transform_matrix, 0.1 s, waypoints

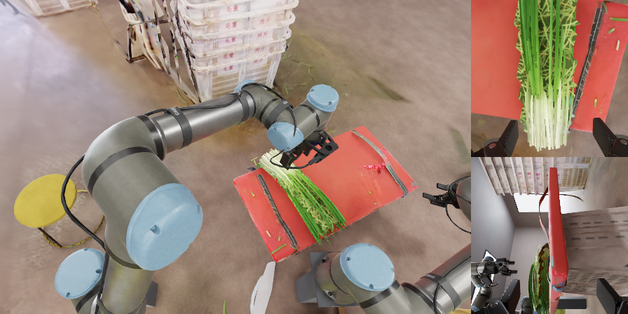R 338 -854 -16, 40 92 0, 0 0 -100, 88. L 353 -241 202, 0 0 -100, -58 81 0, 88. Camera -118 -1 970, 54 -3 -84, -2 -100 3
right matrix: 0.916 0.003 0.401 0.338 -0.401 -0.005 0.916 -0.854 0.004 -1.000 -0.003 -0.016; gripper: 0.088
left matrix: -0.811 -0.584 -0.003 0.353 -0.584 0.811 -0.004 -0.241 0.005 -0.001 -1.000 0.202; gripper: 0.088

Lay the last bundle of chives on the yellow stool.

right matrix: 0.916 0.004 0.401 0.339 -0.401 -0.005 0.916 -0.854 0.006 -1.000 -0.003 -0.016
left matrix: -0.816 -0.579 0.002 0.350 -0.579 0.816 -0.003 -0.259 0.000 -0.004 -1.000 0.144
